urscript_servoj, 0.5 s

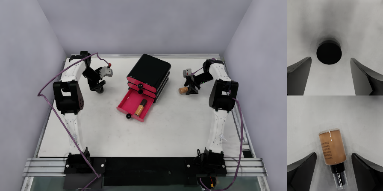R joints -7 144 121 -78 -48 -104, 461 -261 31, -3 76 -65, 100 4 0, 59. L joints 2 134 116 -69 24 77, 464 292 61, 8 -40 -91, -97 -25 2, 71. Camera -147 7 965, 51 0 -86, 0 -100 0
servoj([-0.1267, 2.5182, 2.1153, -1.3688, -0.8341, -1.8224]) # right
rq_move(84) # right
servoj([0.0403, 2.3362, 2.0229, -1.1995, 0.4259, 1.3426]) # left
rq_move(51) # left

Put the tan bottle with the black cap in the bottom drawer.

servoj([-0.1267, 2.5266, 2.1056, -1.3543, -0.8341, -1.8241]) # right
rq_move(83) # right
rq_move(50) # left
